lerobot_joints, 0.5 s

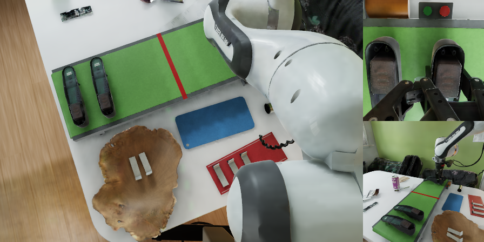R joints 3 43 -2 -86 3 131 -26, 715 10 96, 0 -1 -100, -41 91 -1, 40. Camera 298 178 854, 24 0 -97, 5 -100 1
{"j1.pos": 2.9, "j2.pos": 43.3, "j3.pos": -2.4, "j4.pos": -85.9, "j5.pos": 3.2, "j6.pos": 131.0, "j7.pos": -25.7, "grip.pos": 46}

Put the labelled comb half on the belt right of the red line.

{"j1.pos": 2.9, "j2.pos": 43.4, "j3.pos": -2.4, "j4.pos": -85.8, "j5.pos": 3.4, "j6.pos": 131.0, "j7.pos": -26.4, "grip.pos": 64}
